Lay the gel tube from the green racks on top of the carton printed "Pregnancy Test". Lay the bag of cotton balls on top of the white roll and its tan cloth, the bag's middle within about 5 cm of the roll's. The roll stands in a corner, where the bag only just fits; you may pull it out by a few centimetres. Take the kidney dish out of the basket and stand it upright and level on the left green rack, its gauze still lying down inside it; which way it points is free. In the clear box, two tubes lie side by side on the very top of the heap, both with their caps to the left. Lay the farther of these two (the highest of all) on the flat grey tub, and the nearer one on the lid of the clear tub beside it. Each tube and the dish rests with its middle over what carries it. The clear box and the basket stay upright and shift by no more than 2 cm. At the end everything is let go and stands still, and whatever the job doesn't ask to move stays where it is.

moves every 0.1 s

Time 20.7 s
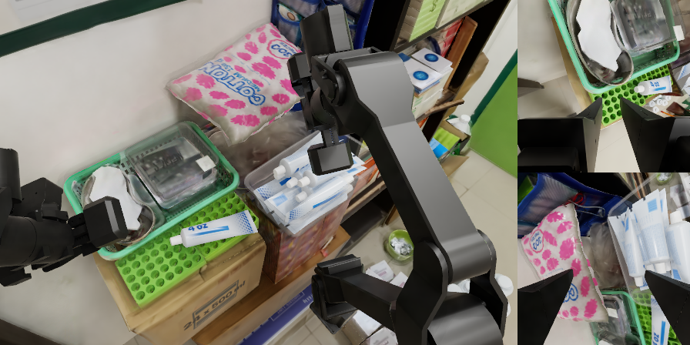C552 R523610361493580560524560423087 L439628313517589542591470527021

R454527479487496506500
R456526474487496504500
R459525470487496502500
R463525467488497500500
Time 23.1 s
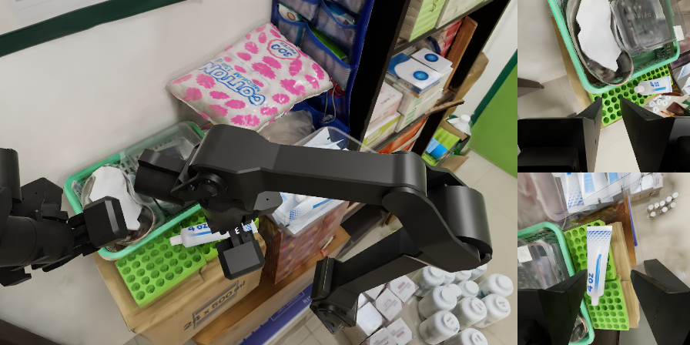C552 R489636323498596529536527411057 L439628313517589542591470527021

R492510507496500497508
R492509507496500496500
R492509507496500496500
R492509507496500497500
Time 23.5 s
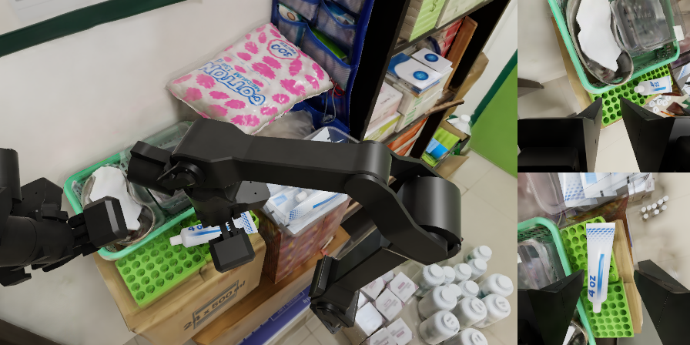C552 R487640326503597523537520409060 L439628313517589542591470527021

R492510507496499497500
R492510507496499497500
R492510507495500497500
R493510507496500497500
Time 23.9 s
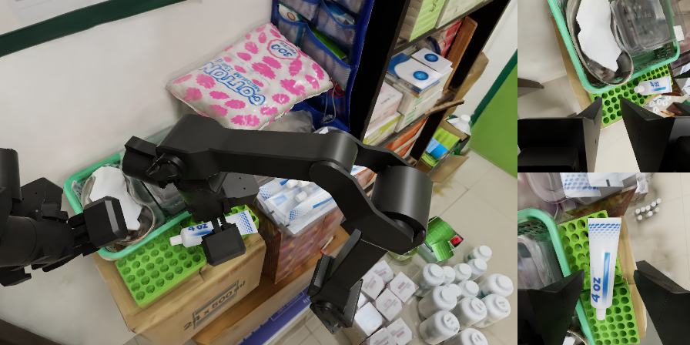C552 R484644328507598517538514409060 L439628313517589542591470527021

R494511507496500497500
R495513505497500498500
R496513505
R499514504
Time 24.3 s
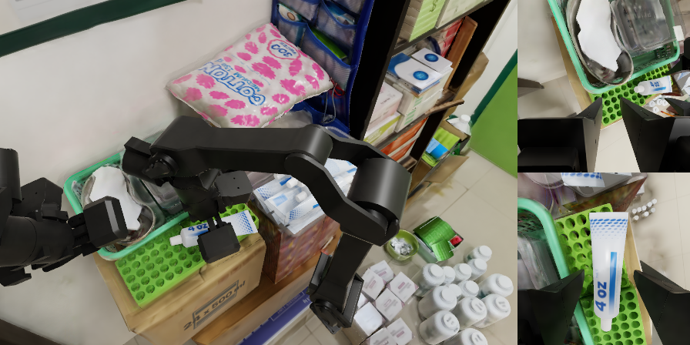C552 R482650330510599513538508408060 L439628313517589542591470527021

R500514503
R501514502
R500514502
R501512501
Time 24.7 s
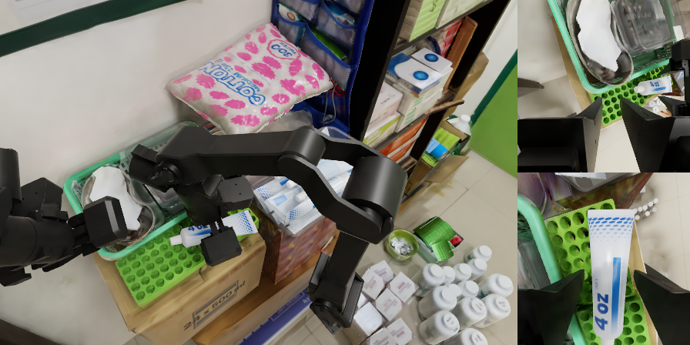C552 R483655331510599513538508408060 L439628313517589542591470527021

R500508501
R500504501
hold
R500500500500499499460
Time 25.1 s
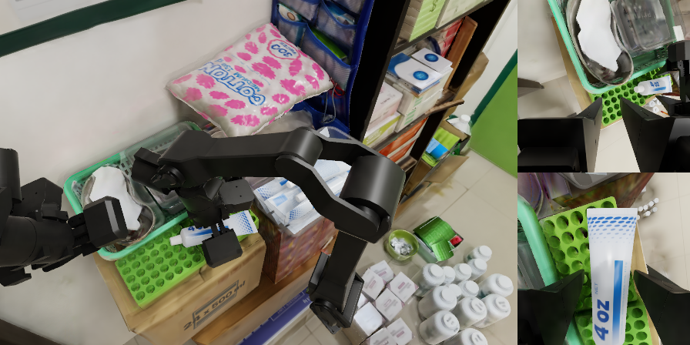C552 R483657331510599513538508408060 L439628313517589542591470527021

R500500500500500500460
R500500500500500500460
R500500500500500500460
R500500500500500500460
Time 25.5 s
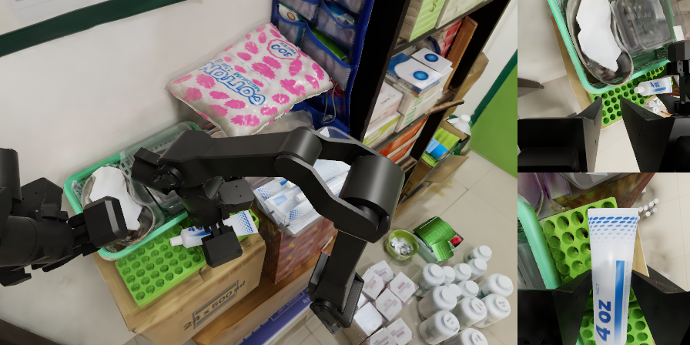C552 R483657332510599513539508408041 L439628313517589542591470527021

R500499500500500500460
R500495497
R501490494
R501488492
R501487493500499501490
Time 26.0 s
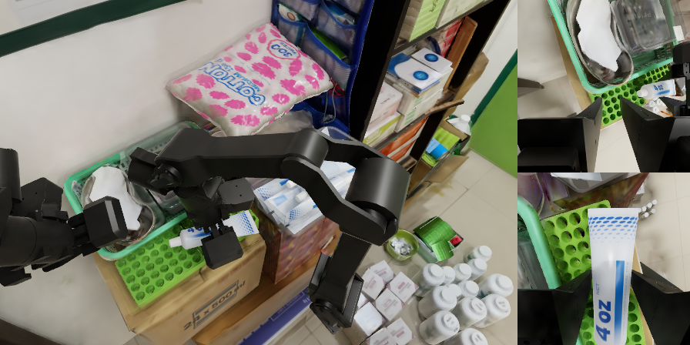C552 R483653329510599513539508408041 L439628313517589542591470527021

R501487494501498503490
R500486494502497504490
R500487494502495504490
R500486495503494505490
